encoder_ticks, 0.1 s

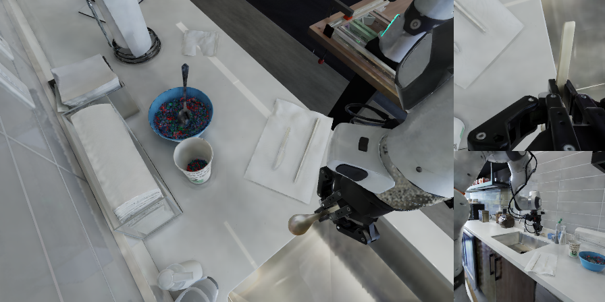R joints 12 30 11 -104 -16 142 46, 639 246 303, 16 -2 -99, 24 97 2, 11. Camera 837 218 739, -24 -37 -90, -83 55 0
2186,2391,2170,861,1869,3666,2572,11

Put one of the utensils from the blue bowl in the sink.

2233,2440,2162,904,1822,3696,2590,0
